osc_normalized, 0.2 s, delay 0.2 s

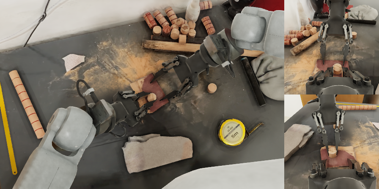R 372 -43 12, -26 73 -63, 94 34 1, 56. L 351 -22 20, 35 -69 -64, -90 -44 -2, 22. Camera 111 31 1076, 23 -3 -97, -12 -99 0

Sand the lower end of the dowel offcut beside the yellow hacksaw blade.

[0.000, 0.000, 0.000, 0.000, 0.000, 0.000, -0.25, 0.129, 0.048, -0.003, -0.016, 0.028, -0.001, 0.79]
